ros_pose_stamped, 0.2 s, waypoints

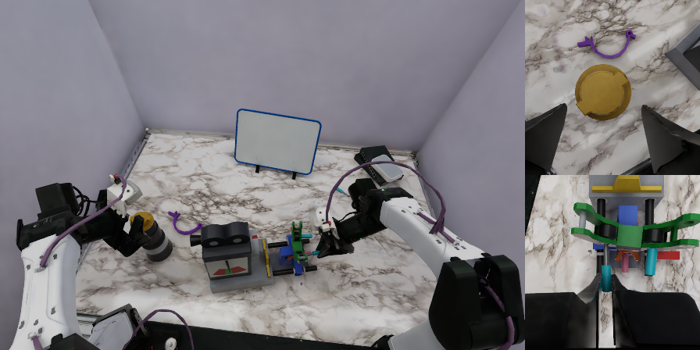R 239 -142 124, -20 74 -64, 96 26 0, 10. L 230 342 172, 67 -39 -64, -51 -86 0, 87. Camera -77 5 810, 63 4 -78, 9 -100 3
right_pose: {position: {x: 0.2387, y: -0.1417, z: 0.1237}, orientation: {x: -0.551, y: -0.720, z: -0.255, w: 0.336}}
right_gripper: {position: 0.0105}
left_pose: {position: {x: 0.2302, y: 0.3416, z: 0.1724}, orientation: {x: 0.873, y: -0.239, z: 0.411, w: 0.110}}
left_gripper: {position: 0.0867}

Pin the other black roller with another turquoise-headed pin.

right_pose: {position: {x: 0.2353, y: -0.1330, z: 0.1225}, orientation: {x: -0.574, y: -0.700, z: -0.263, w: 0.333}}
right_gripper: {position: 0.0000}
left_pose: {position: {x: 0.2302, y: 0.3415, z: 0.1724}, orientation: {x: 0.872, y: -0.240, z: 0.412, w: 0.110}}
left_gripper: {position: 0.0866}
